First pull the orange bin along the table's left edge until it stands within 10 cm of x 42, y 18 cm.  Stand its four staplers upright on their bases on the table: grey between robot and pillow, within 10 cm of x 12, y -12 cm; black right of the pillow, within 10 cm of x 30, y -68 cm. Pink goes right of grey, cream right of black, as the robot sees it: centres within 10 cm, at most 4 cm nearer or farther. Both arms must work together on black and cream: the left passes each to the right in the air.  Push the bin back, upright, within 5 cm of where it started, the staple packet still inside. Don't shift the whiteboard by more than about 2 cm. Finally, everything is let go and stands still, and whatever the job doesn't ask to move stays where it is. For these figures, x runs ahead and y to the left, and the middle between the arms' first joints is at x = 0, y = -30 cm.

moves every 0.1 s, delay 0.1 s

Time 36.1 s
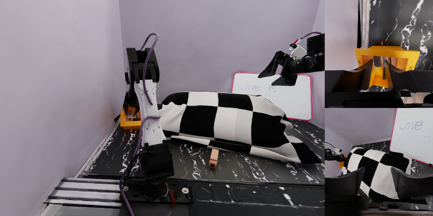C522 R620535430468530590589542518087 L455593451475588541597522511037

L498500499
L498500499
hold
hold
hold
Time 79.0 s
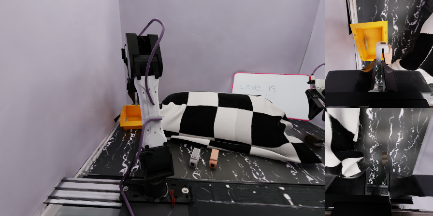C522 R661568399491587548599513494050 L472564436501590543600498502013

R470469504507497517500 L545461500519517497490
R470474502506497516500 L539474499515514497490
R467470504508497516500 L543482494514514497490
R472471506509498513500 L539480496513513498490
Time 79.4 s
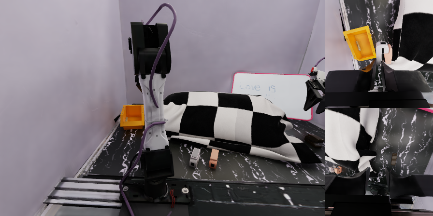C522 R653562399477583550596528496050 L483558433509586551599495490013

R468470507511497513500 L543474497516513498490
R466471507511497514500 L543473497517513497490
R462471508512497515500 L548478493517513497490
R468475509512497512500 L541481495515511497490
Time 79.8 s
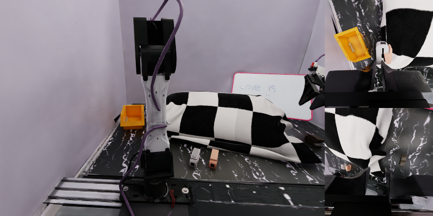C522 R644556399467577554592539500050 L494554428516582556598495479013

R467478509513498512500 L542481496515510497490
R464482509513498513500 L543482496515509496490
R459484508513498514500 L548485493515510496490
R466484509512498512500 L541485495514508496490
